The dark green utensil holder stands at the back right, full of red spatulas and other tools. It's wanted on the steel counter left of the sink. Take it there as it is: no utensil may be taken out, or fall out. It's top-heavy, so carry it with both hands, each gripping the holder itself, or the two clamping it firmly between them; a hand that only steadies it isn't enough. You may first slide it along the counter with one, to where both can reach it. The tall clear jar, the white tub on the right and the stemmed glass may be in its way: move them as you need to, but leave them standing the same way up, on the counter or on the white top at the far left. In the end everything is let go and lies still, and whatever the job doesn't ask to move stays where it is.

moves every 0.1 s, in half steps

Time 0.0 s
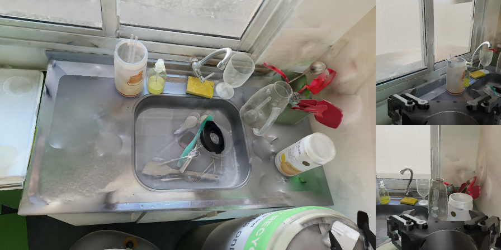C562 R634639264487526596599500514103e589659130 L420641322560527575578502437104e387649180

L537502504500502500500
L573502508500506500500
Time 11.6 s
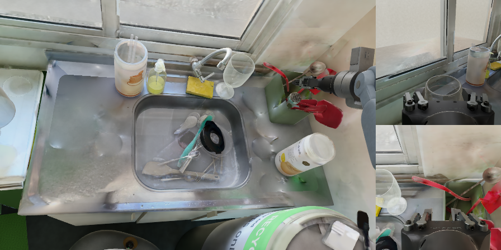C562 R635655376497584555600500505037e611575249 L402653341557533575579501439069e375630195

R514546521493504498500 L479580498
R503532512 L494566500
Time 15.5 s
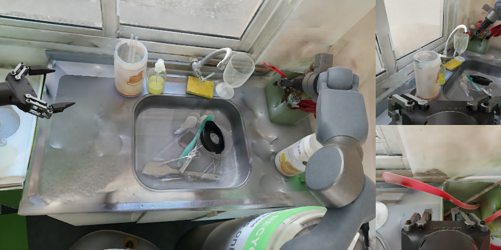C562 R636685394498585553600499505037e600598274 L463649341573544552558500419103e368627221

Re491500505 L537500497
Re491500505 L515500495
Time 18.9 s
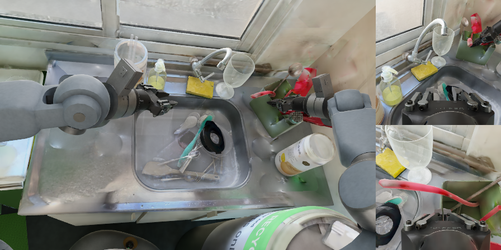C562 R621684371473584546586499552003e604582263 L531654345565561545566485426035e394617293

R477504465498478501497 L597504517490494503500e597440575
R475504464498476501497e513498488 L603504516490494503500e608434568
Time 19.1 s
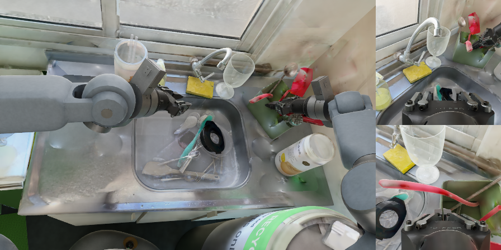C562 R619684367469584544581499559003e604582262 L542655345564564543567482428035e404612301

R473504466498476501497e513498488 L597500519493494504500
R471502467498476501497 L596502520491494505500
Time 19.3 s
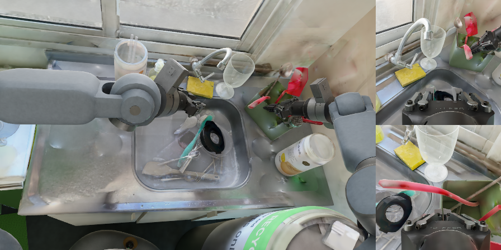C562 R617684365467584542577499564003e605582261 L550656346562566543568482429035e413608306

R471502467498476501497 L599508523490492503500
R469504467496476501497 L602510528490492503500
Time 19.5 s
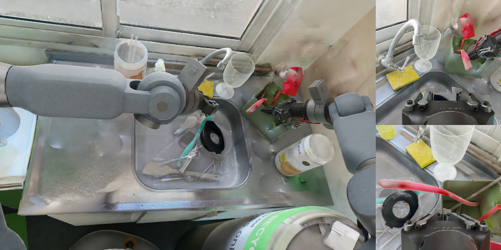C562 R613684361462585538569499572003e605581260 L563657347560569541570480432035e427606311

R471504467498476501497 L596520534494494502500e604486528
R472502469498474501497 L588524543e592496521
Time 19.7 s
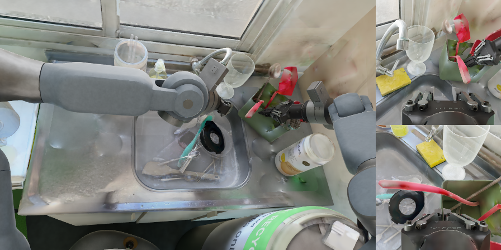C562 R611684359460585535564499577003e605581260 L571658349560570540571478432035e435605314

R475502472498478501497 L581534549
R481502478498482501497 L584538550
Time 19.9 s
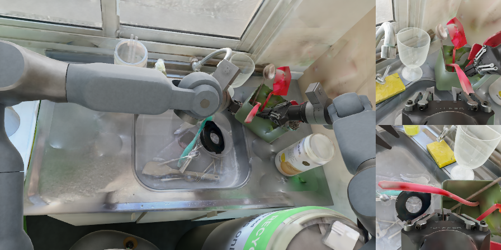C562 R609684356457585531558499582003e605581260 L579661352559569541571479433035e444605316

R486502481498486501497 L564534546
R487502485498488501497 L547524538
